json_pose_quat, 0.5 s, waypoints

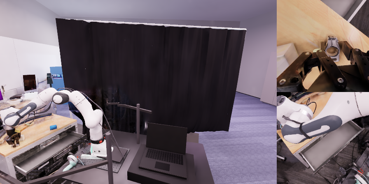R 624 305 15, -2 0 -100, -48 88 1, 38. Camera -738 932 755, 31 -92 -24, -95 -32 0
{"arm": {"position": [0.624, 0.305, 0.015], "rotation": [0.008, 0.246, -0.969, -0.001], "gripper": 0.038}}

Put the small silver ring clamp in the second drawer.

{"arm": {"position": [0.629, 0.309, 0.011], "rotation": [0.004, 0.240, -0.971, 0.001], "gripper": 0.000}}
